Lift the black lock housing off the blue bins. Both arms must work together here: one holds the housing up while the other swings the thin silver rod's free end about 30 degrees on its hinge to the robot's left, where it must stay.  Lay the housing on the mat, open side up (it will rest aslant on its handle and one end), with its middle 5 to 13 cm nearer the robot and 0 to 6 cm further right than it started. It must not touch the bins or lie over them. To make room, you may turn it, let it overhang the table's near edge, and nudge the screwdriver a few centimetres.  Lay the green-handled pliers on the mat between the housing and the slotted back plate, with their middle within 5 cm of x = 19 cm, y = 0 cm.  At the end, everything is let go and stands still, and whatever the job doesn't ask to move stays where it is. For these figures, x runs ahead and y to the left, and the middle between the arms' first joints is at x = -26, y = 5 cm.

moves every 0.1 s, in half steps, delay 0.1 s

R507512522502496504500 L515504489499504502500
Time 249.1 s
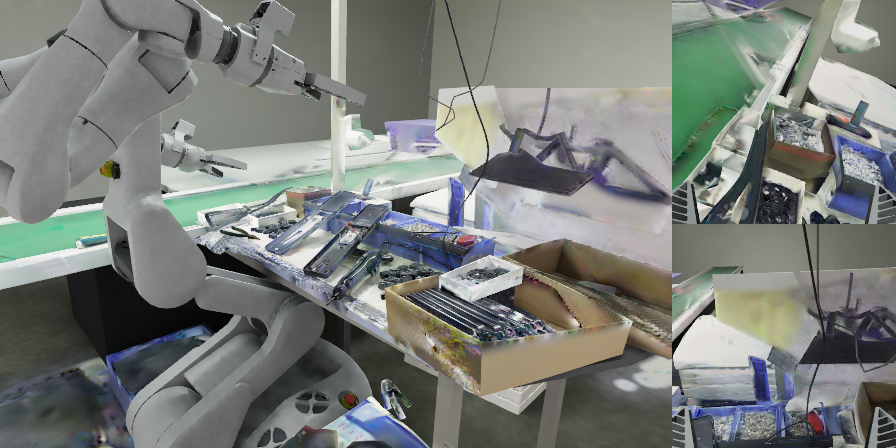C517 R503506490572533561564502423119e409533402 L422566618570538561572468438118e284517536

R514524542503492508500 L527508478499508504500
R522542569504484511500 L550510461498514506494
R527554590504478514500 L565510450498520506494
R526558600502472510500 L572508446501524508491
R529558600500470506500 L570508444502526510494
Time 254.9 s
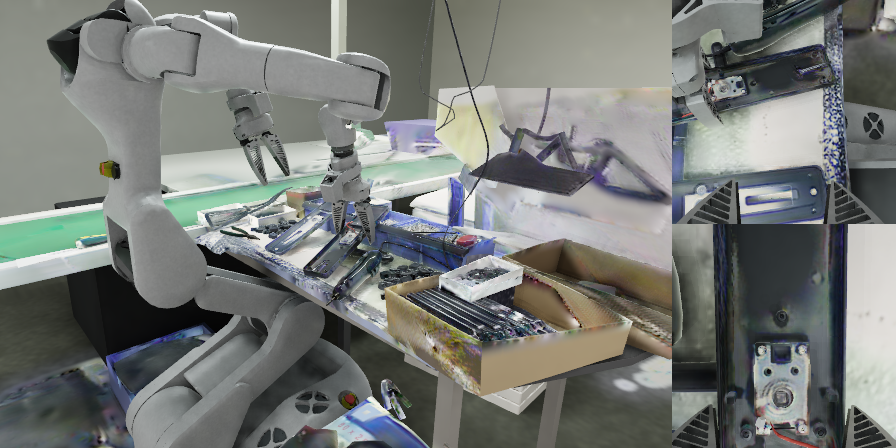C517 R514601560515597521416501554089e507511464 L461560558538592487426522436060e376457623

L496504499
L498502499
R500500500500500500490
R500498500500500500490
R500496500500500500460
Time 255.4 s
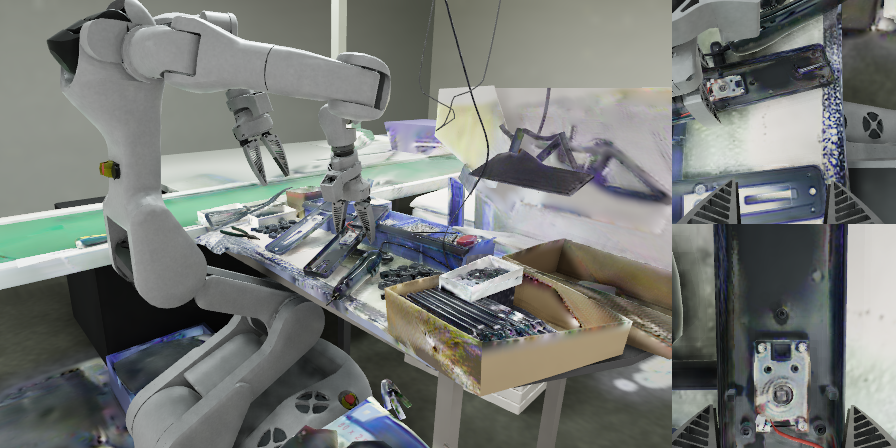C517 R514601560515597521416501553088e507511464 L461560558537592487426521436060e376456622

R500494500500500500460 Le492472491
R495490506503498503460 Le492466488
R489484512506498505490e505480494 L507490501
R476484524505500504490e506482505
R470482535 L496504502
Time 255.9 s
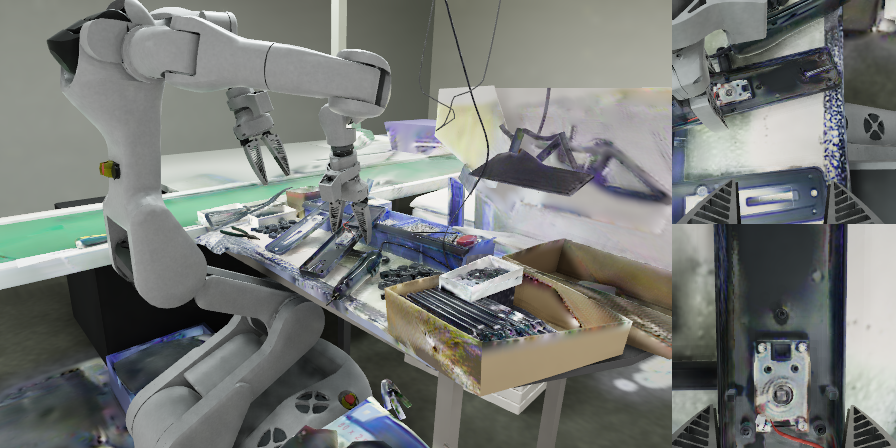C517 R510601560511597522415498553088e508510465 L461560558538592487426521436060e376452621

R460484539 Le494474489
R458484535 Le492470488
R475454526 L514494491
R491426516 L515504483
R511426515499510502490e513442519 L525510474
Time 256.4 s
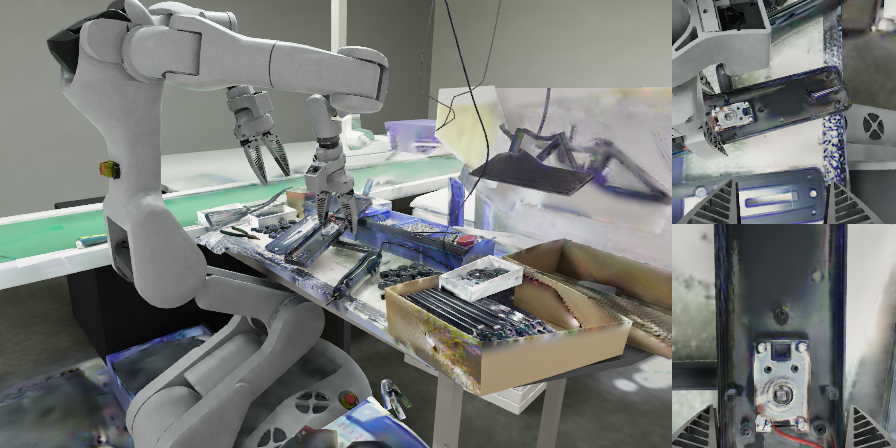C517 R501594565510597521415497553088e509506471 L463560557538592487426522437060e379449618

R519436514493522505490e511438533 L531514468
R528450517489530506490 L540518458500500500500
R530462518488532508490 L545520452
R522480511488528508490 L545522452
R519484512490524505490e498460538 L541520456
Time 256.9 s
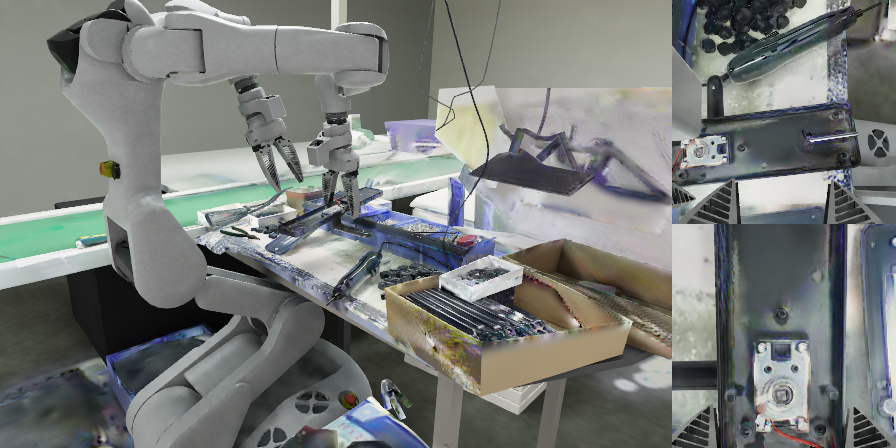C517 R505584567505599509429498571088e510497478 L473563546539591487426522437060e393448613

R513488509492518503490e499454528 L532518467500500500500
R517478517497512500490 L527516476
R510484516 L516514488
R503494505 L510512495
R503496503e501470498 L505510504
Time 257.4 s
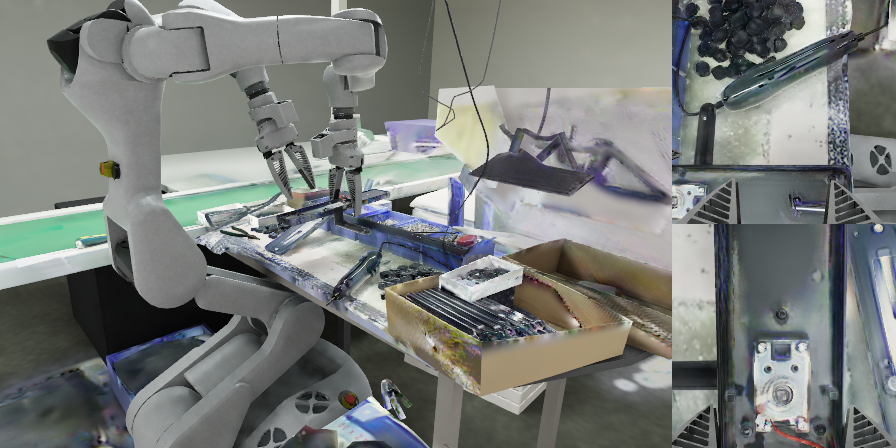C517 R507583567503600504436499577088e510491484 L479565538539591486425523438060e402449607

R503494503e501470498 L502508507
R507484514 L501508508
R501494508 L499508510
R500504497 L499506510
L499506510
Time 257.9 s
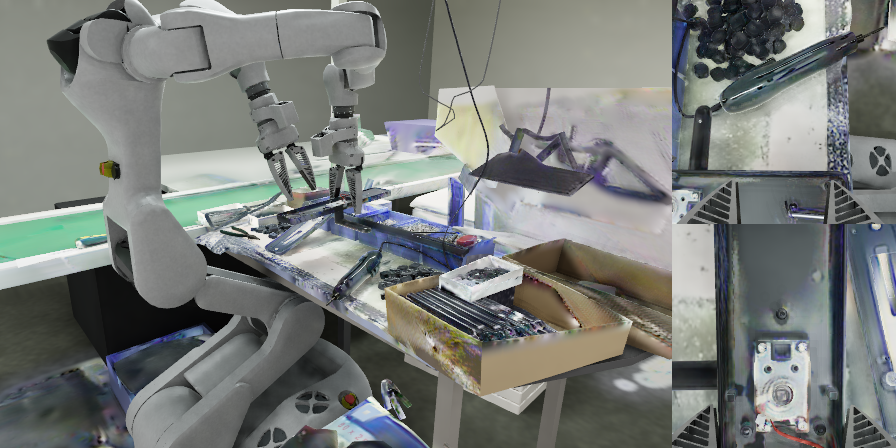C517 R507583568504600504436499577088e510489484 L479566539539591486425522437060e403449607

L502502507
L500502503
hold
hold
hold
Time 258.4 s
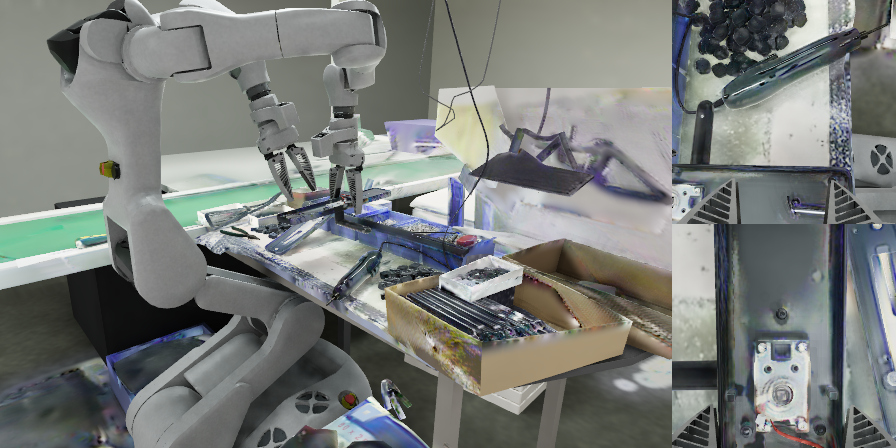C517 R507583568504600504436499577088e510488484 L480566539539591487426522437060e403449607

hold
L501516498
L503534497
L505540497
L504538495500502500500
L503530497
L500526497
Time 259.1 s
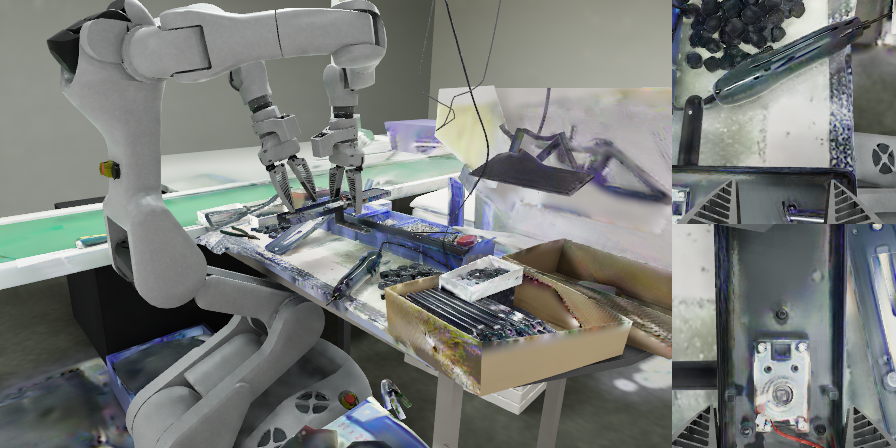C517 R507583568504600504436499577088e510488484 L480574539538591487425522437060e406453607

L502520501
L499518504
L495510509
L491504511
L489500512
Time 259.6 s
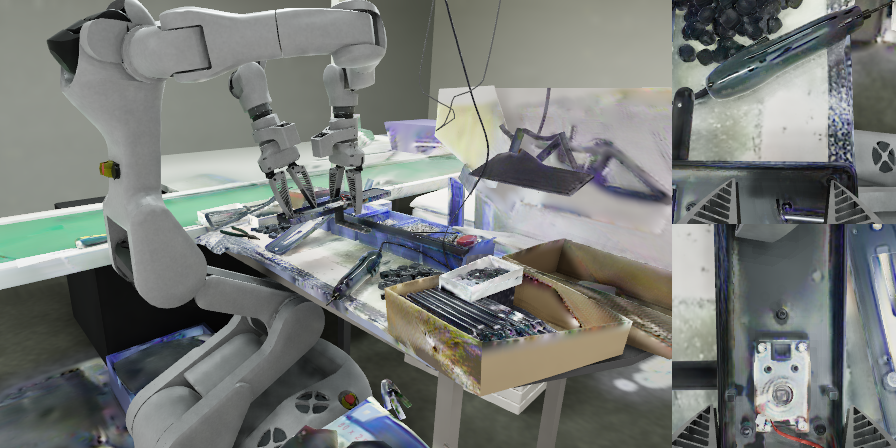C517 R507583568504600504436499577088e510488484 L479577540538591487425522437060e406456608

L489502512e488512516
L488502514e488514516
L487502512
L493500508
hold
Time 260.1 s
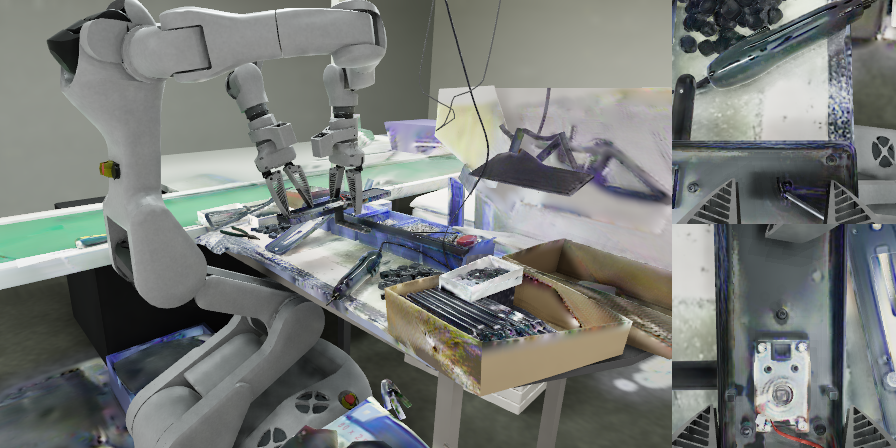C517 R507583568504600504436499577088e510488484 L477577543538591487426522437060e403457611

hold
hold
L502480494
L506462487
L495442506
Re499462502 L481432528
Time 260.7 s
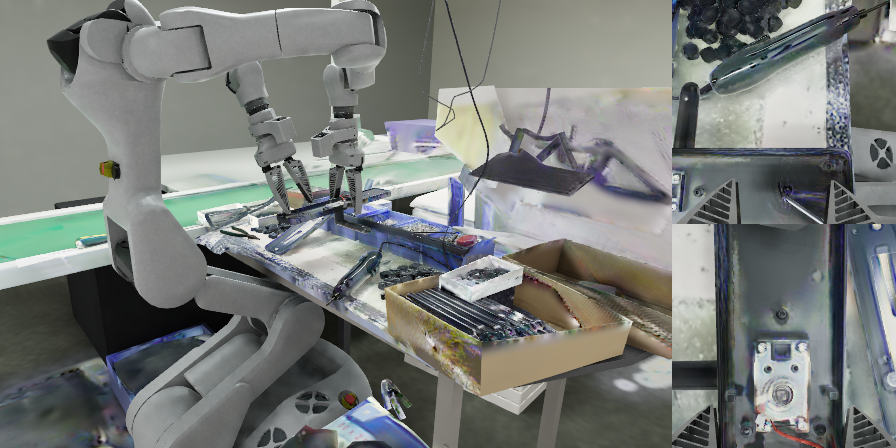C517 R507583568504600504436499577088e510487483 L477571542538591486425522438060e400454611

R492500482e501452490 L454456558503496505500
R490488475500500500490 L434484578505490512500
R472500441495502503490 L423512584504488517500
R463506417490504505490 L425526583504488520500
R459506411491504508490e501464448 L425534583504486520505
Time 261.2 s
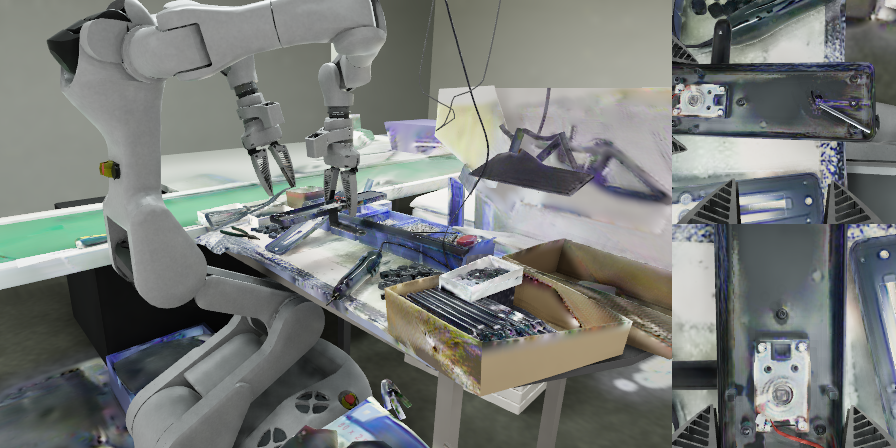C517 R501583557502600500436501577088e510482478 L461568559528596491427515433060e387450616

R459506411491504508490e498460448 L425534583504486520505
R467512428491504508490 L423536582504486520506
R470530437488504514490 L422536580504486520500
R483558459484502518490 L420536579504488520505e458504511
R492576479482500521490e498524560 L420538579504488520500e461502508
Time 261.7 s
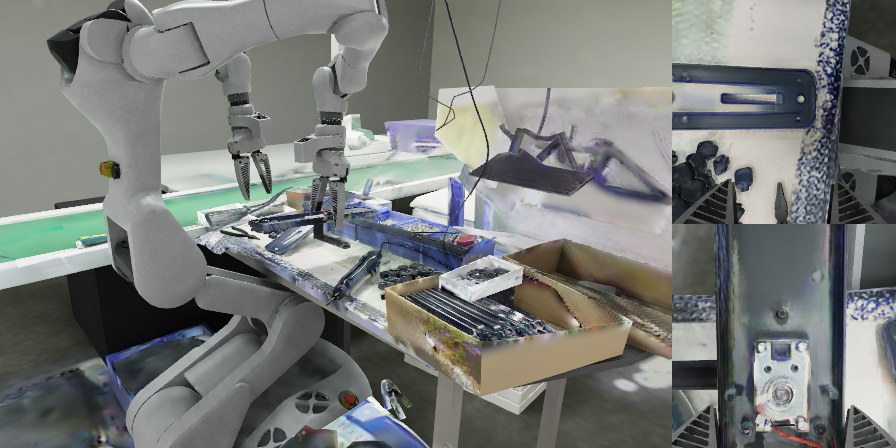C517 R494588541493599491438503578088e510480473 L441578579511599497434505425066e377454621

R497578492483500520490e496524571 L434534575502488515500
R498566496487500515490 L438542568502490515500
R499550492491500511490 L444554552501492511500e481520510
R500538482493500508490 L456560541502494507500e486516507
R503522479496500505490e498496509 L479556530
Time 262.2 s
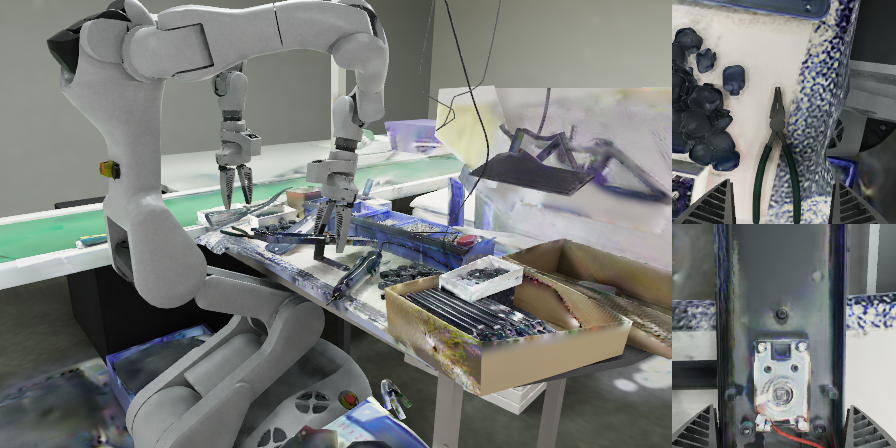C517 R495602540482597481438504578088e510487483 L427591596500600500439500421067e371458624

R508512475e500486503 L484560521
R514506481 L484554510
R513510485 L485542505e506502500
R508512485497500503514 L492522503e511484494
R501510487497502503513 L513498509
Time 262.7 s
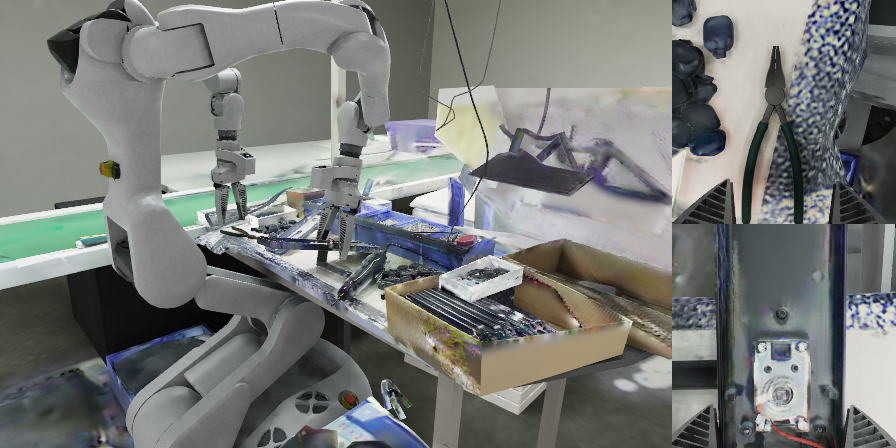C517 R498604538482596481437504578088e510486483 L422602599499600500439499421067e370462625

R496506489499502502513e499486504 L512496505
R496506489e499486504
R501502496
R500504494
R501504493
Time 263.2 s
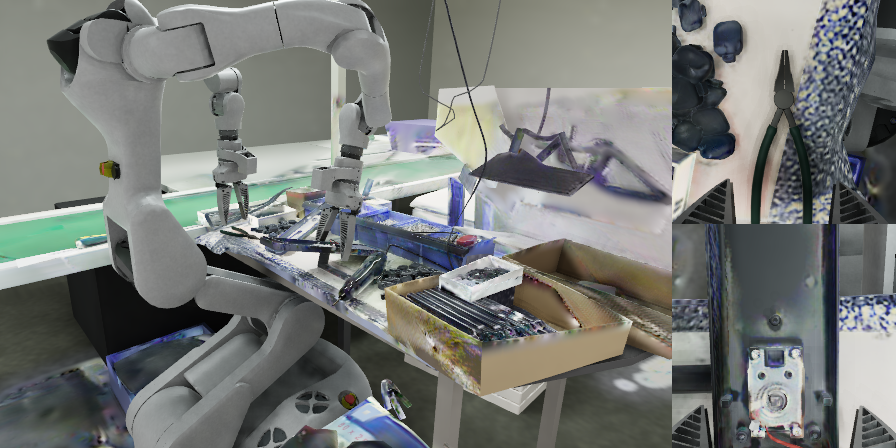C517 R497605537481596481438503578099e510486484 L423602599500600500439500421067e371461625

R500502494
hold
hold
hold
hold
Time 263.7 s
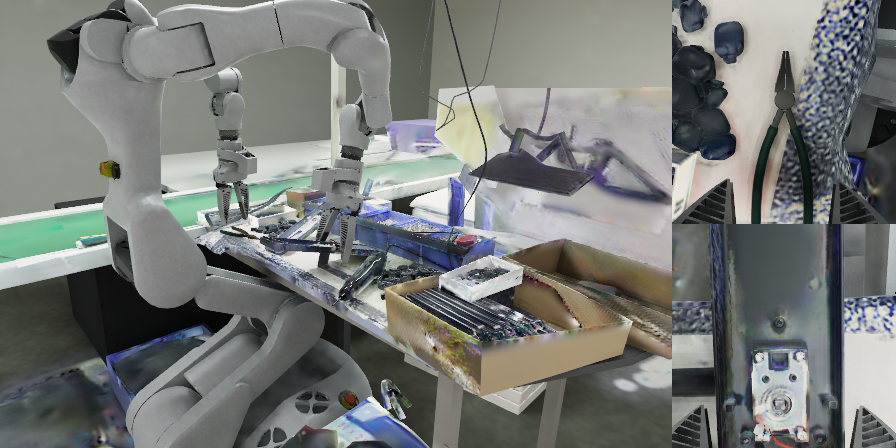C517 R497605536481596480438504578099e510484484 L424602599500600500439500421067e372460624

R505480504 L505500497
R508462509 L509502492
R518432513 L519504487497500500493
R522412517 L522504484497500500493e537486488
R543406503507492495500 L523504480499500502487e544482486
R559408485512488489500 L532502485501502498492
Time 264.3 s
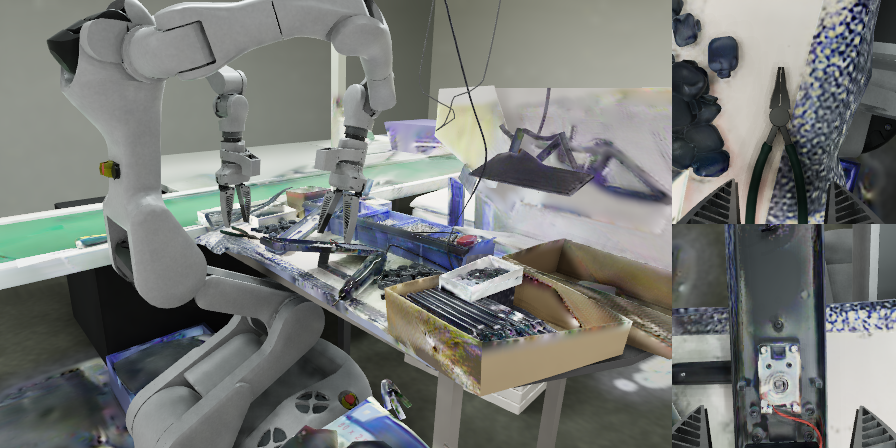C517 R501589539481596481437503578099e509478480 L427603596499600499440498420057e377460623

R571422461519484485500e497436412 L530504484501502498489
R580436445524480481500e495454384 L524508481500500500493
R568444450524482484500 L516512488500502500495
R555452455522486487500 L509516492e524498491
R538466472515490492500 L505516497e518496492
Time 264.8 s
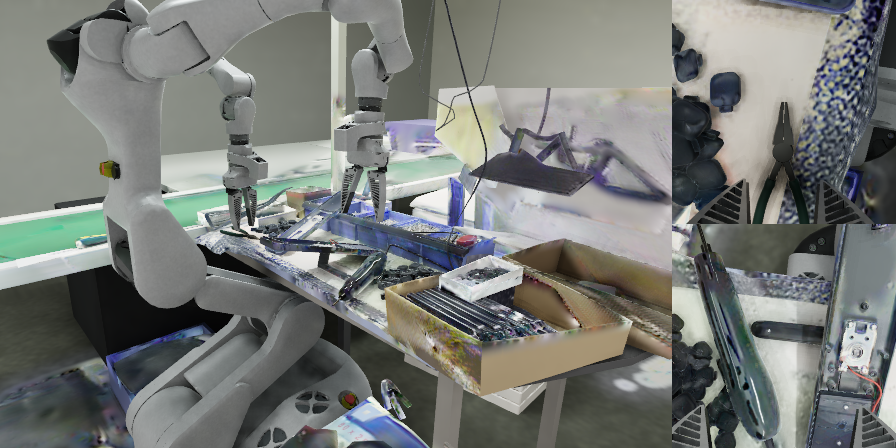C517 R518575527497600496427500568099e508469461 L432605592499600499439499421045e384460622

R524476484510494495500 L506510500
R512486495505496497500 L502504501
R506492500
R503496503
R503496503
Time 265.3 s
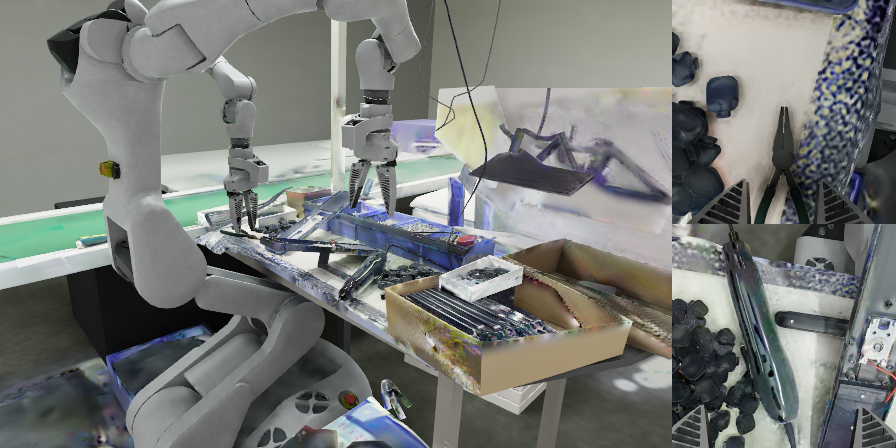C517 R521572524499600500425499566099e507470452 L432606592500600499439499421045e386459621

R503496503
R503496503
hold
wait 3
L500506500
L501510498
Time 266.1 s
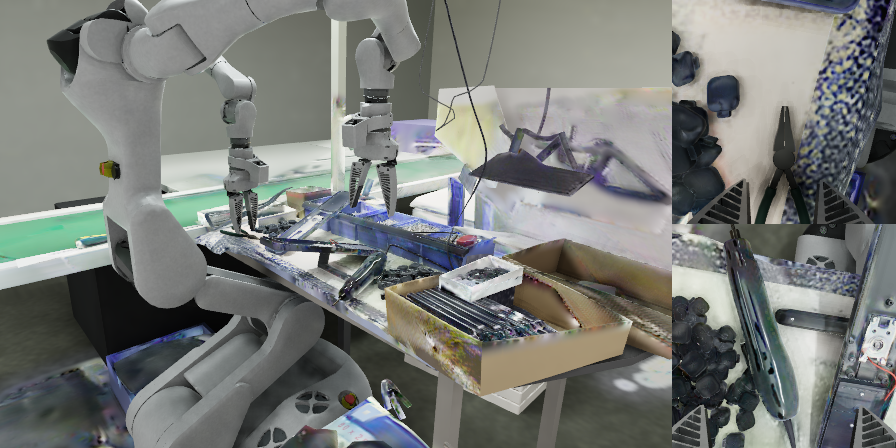C517 R522572525499600501425499566099e507470452 L432607592500600499439499421045e387460621

L501510498
L502508501
L503508503
L503510503
L503508503
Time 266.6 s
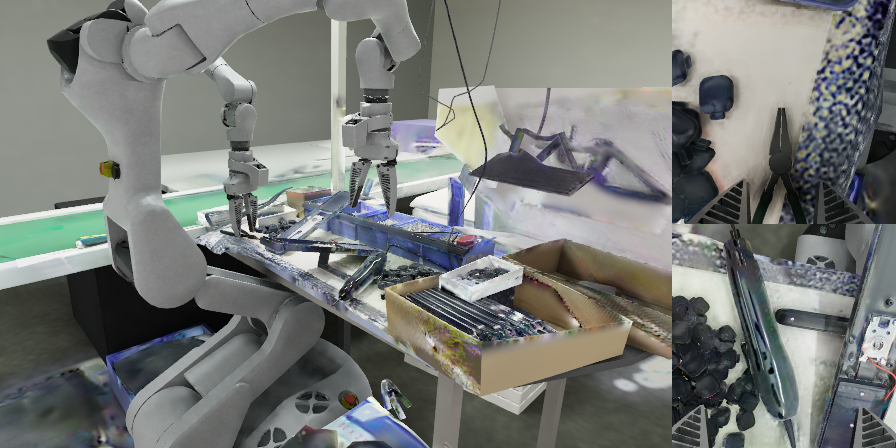C517 R522572525499600501425499566099e507470452 L432609592500600499439499421045e387461621

L502506504
L503506503
L502506501
L503504503
L503504503
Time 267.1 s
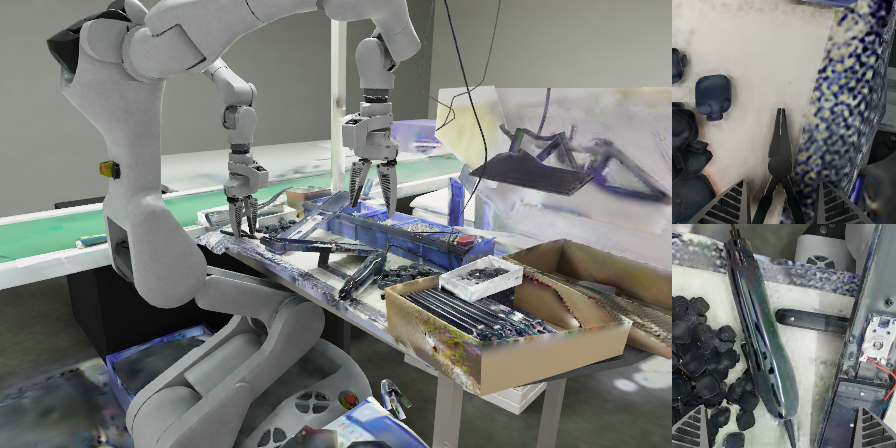C517 R522572525499600501425499566099e507470452 L432611592500600499439499421045e388462621

L503502503
L503502503
L503504503
L503504503
L500500500
hold
L500498500
L498496499
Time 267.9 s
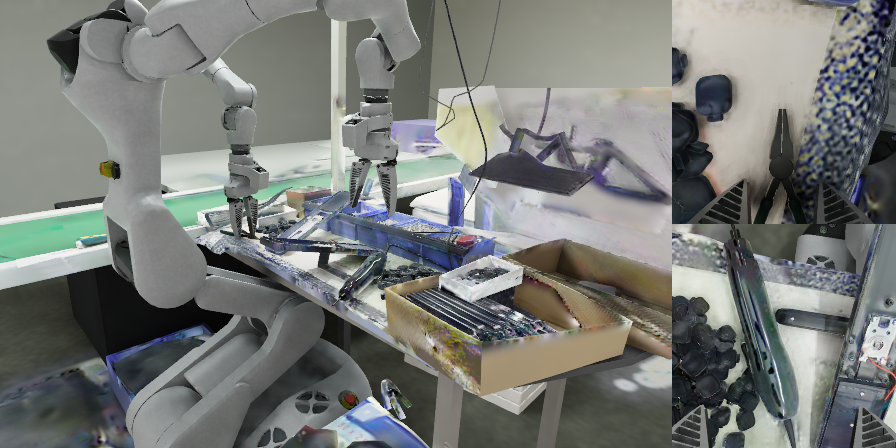C517 R522572525499600501425499566099e507470452 L432611592500600499439499421045e388462621

hold
hold
hold
hold
hold
hold
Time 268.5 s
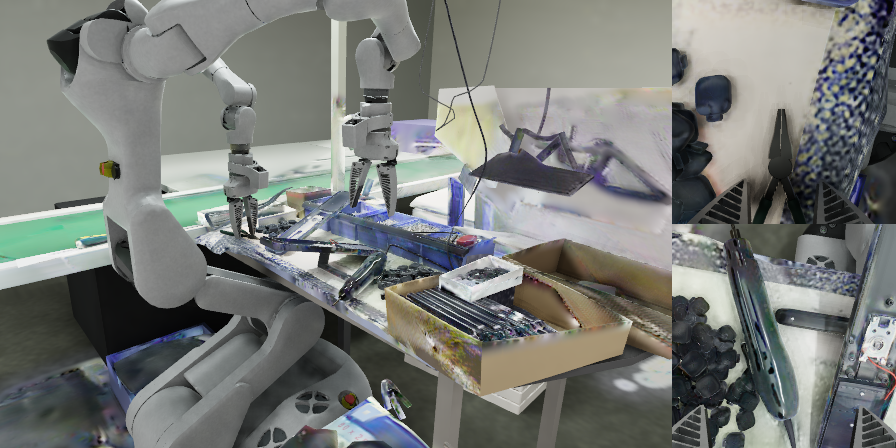C517 R522572525499600501425499566099e507470452 L432611592500600499439499421045e388462621

L500500503500500500495
L502500504500500500495
L502500501500500500490
L503500503500500500490
L503500503500500500490
L503500503500500500490
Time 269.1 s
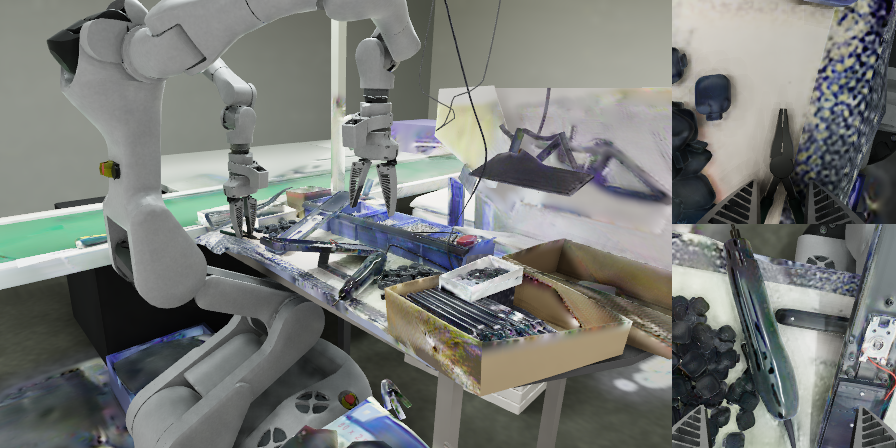C517 R522572525499600501425499566099e507470452 L432610592500600499439499421029e388462621

L502500501500500500490
L502500501500500500490
L502500501500500500495
L500500500500500500495
L511480494500500500495
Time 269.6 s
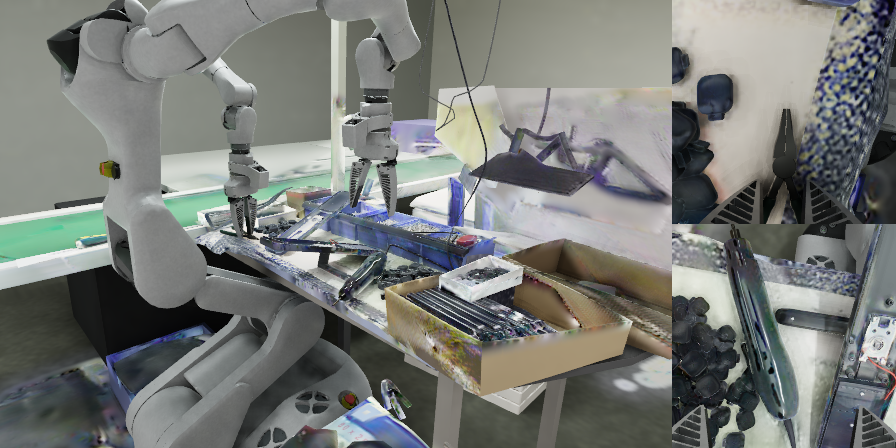C517 R522572525499600501425499566099e507470452 L432611592500600499439499421027e388461621

L523462486500500500505
L535432488500506500500
L536412492500514500500
L556430485501534498500
L566458473501552498500
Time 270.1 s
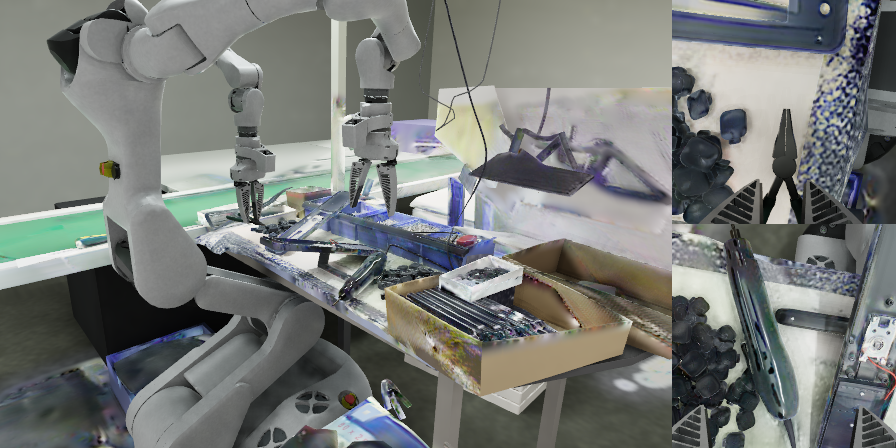C517 R522572525499600501425499566099e507470452 L441595589500600499430499429027e392453615

L572476454500566500500
L579480450500574500500
L577484448500578500500
L575484448499578502500
L575484448499578502500
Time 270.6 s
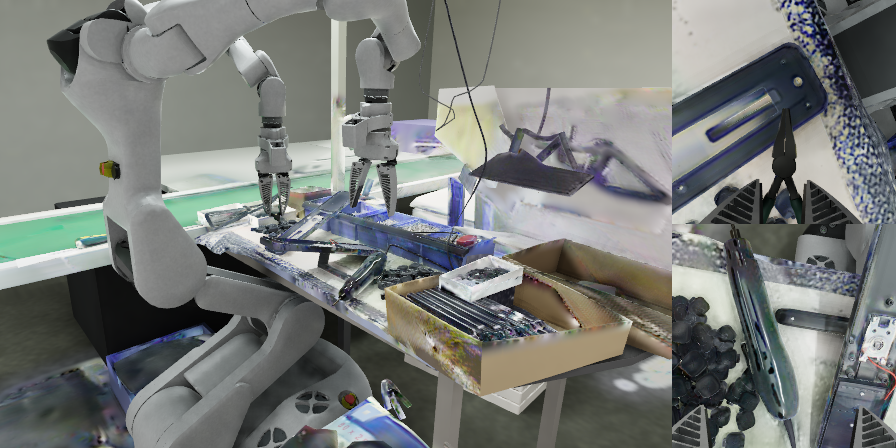C517 R522572525499600501425499566099e507470452 L460590578499600499401499486027e404447604

L576486450500578500500e546514466
L572488451500576500500e544524474
L569490446497574503500
L563492452497566503500
L560494456499558502500
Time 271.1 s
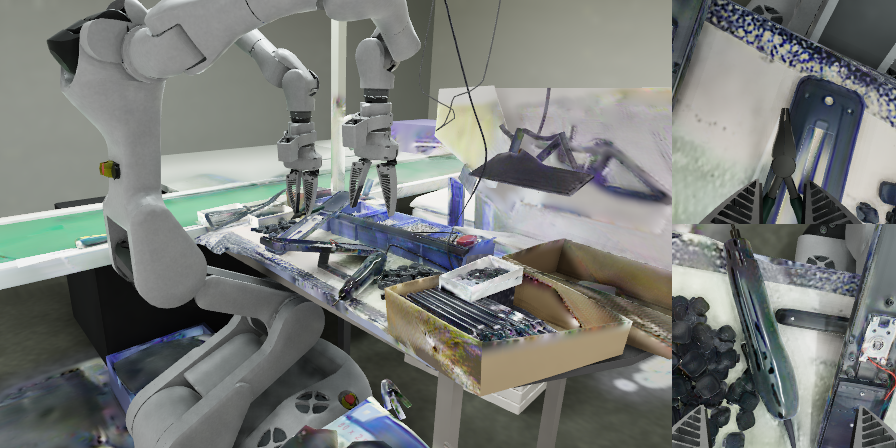C517 R522572525499600501425499566099e507470452 L480586568499600500413499550028e415451595

L553516464499544502500
L546534469499532502500
L528544480499516502500
L518542486499506502500
L507526492
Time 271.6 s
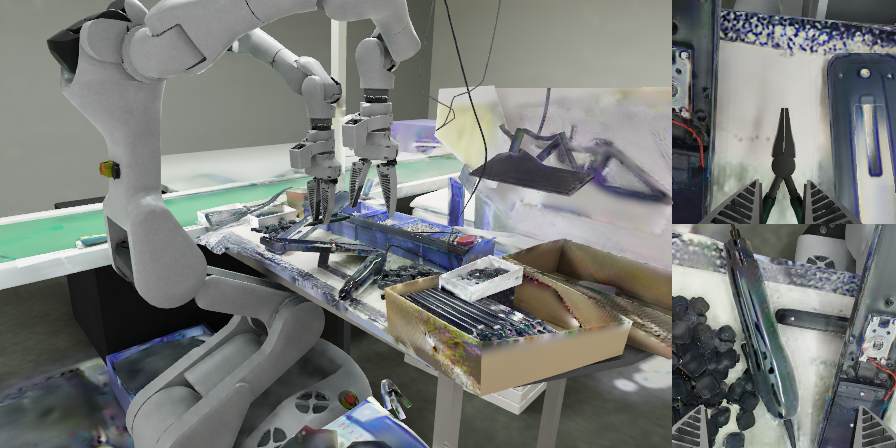C517 R522572525499600501425499566099e507470452 L490592563499600501427499569028e424459588

L500512494
L498504496
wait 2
L498524499
L498544499
L497556497
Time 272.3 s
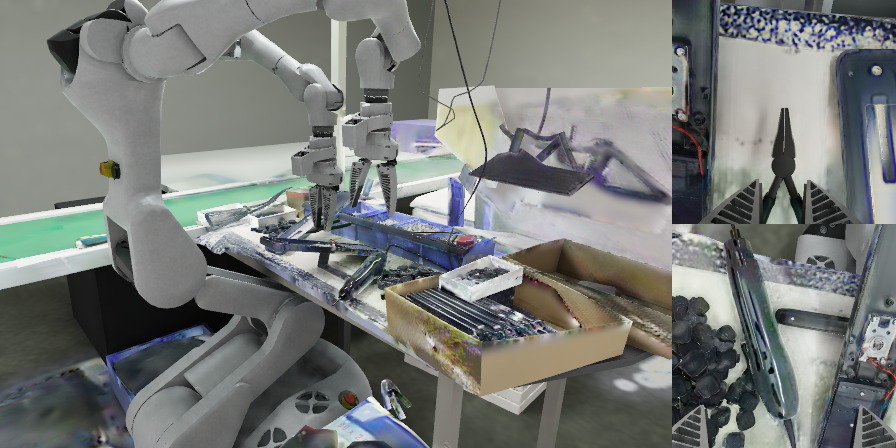C517 R522572525499600501425499566099e507470452 L490597563499600501428499569028e426464587

L500562497
L500554497
L498544496
L500530497
L498520499
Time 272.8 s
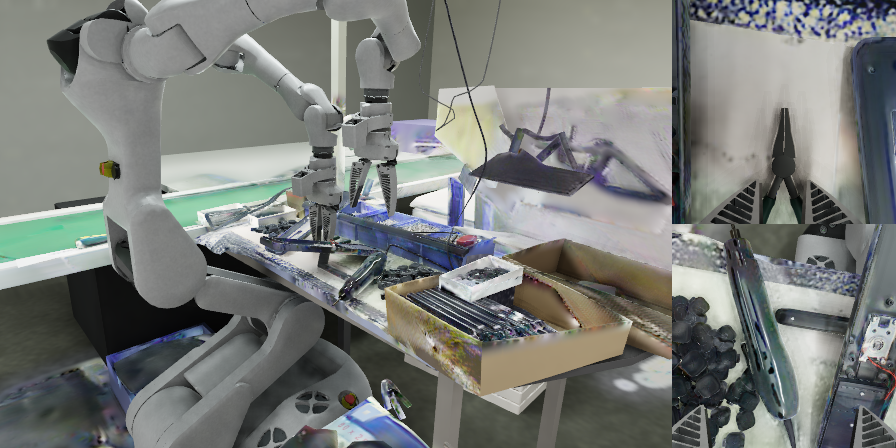C517 R522572525499600501425499566099e507470452 L490609562499600500428499569028e429471586

L500510500498500499514
L500504500498500499513
L499502502500500500509
hold
hold
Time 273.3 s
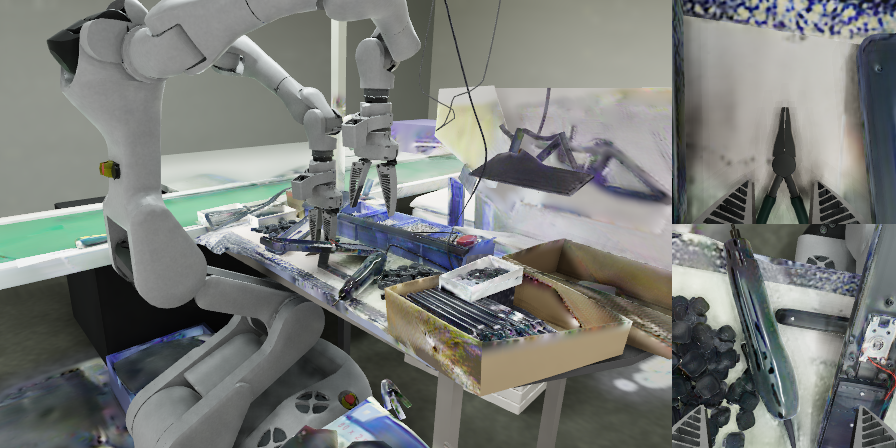C517 R522572525499600501425499566099e507470452 L490610562499600500428500569038e428470587

hold
L500482500
L500462500
L500430497
L501410498
L492398506
L481394513
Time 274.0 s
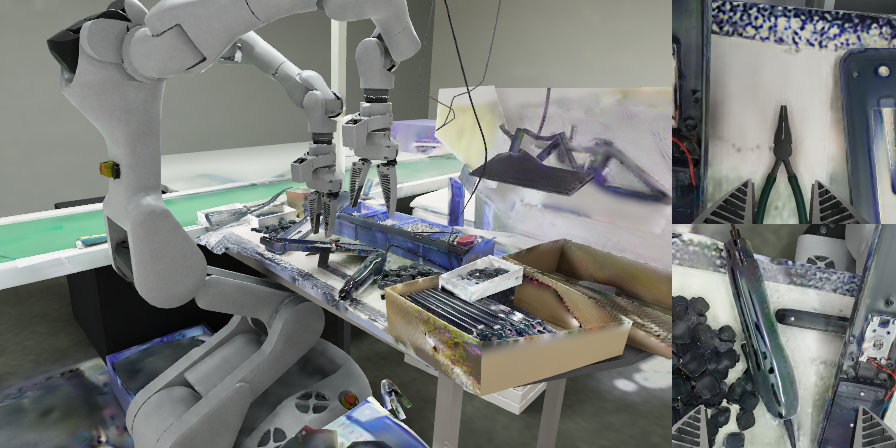C517 R522572525499600501425499566099e507470452 L489594563499600500428499569038e424462589

L466410523
L455428530
L462450525
L474466520
L485484508
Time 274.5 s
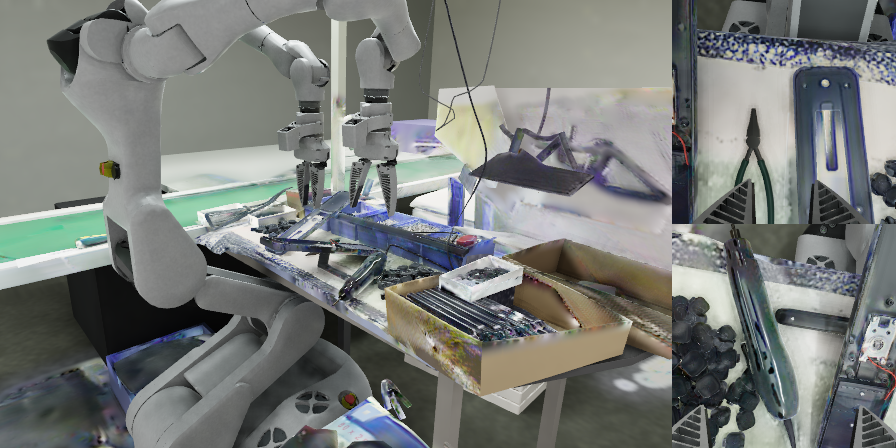C517 R522572525499600501425499566099e507470452 L481579568500600500428500570038e415449594

L493492502e495486493
L497498500e501490490
L501496496
L501496496
hold
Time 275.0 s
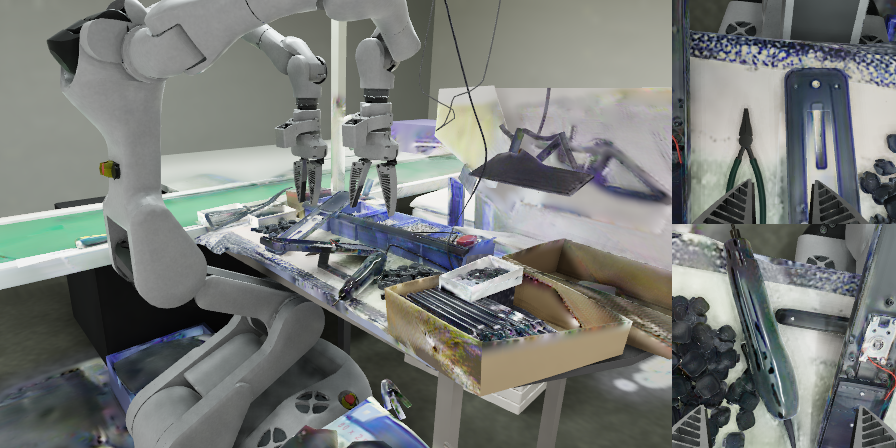C517 R522572525499600501425499566099e507470452 L480578569499600500428499569038e414447594

hold
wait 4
R484498488
R469496478
R454494468
R446492461
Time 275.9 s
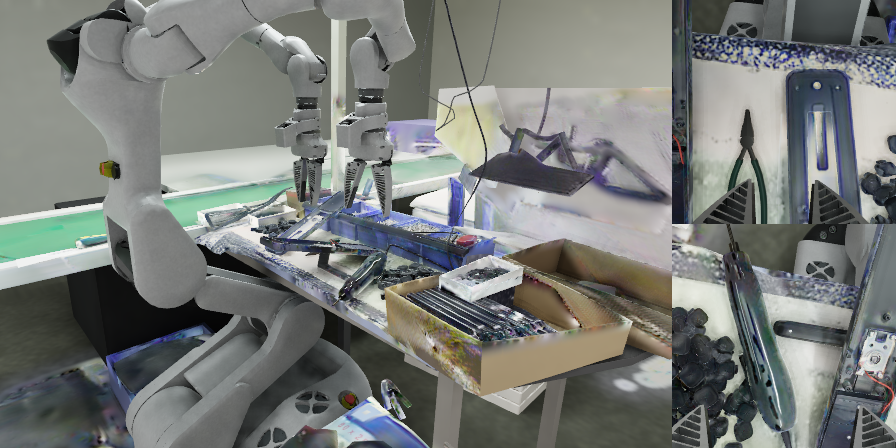C517 R516572520499600500424499565099e505471447 L480578568499600500428499569038e414447593

R456492472
R469492484
R487496491
R494498498e497486497
Re497484503
